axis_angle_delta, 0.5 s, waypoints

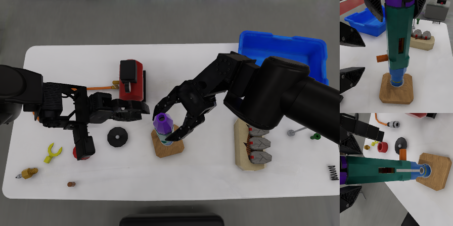R 429 21 251, -37 58 -72, -85 -53 0, 57. L 487 85 192, 10 -74 -66, -20 64 -74, 37. Camera 302 -1 849, 27 1 -96, 0 -100 -1

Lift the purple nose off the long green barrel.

right position: -0.1 -0.1 -0.8; rotation: 0.36 -0.02 -0.93 0.8; gripper: 5.7
left position: -3.0 2.1 10.5; rotation: 0.04 -0.67 -0.74 38.6; gripper: 6.4
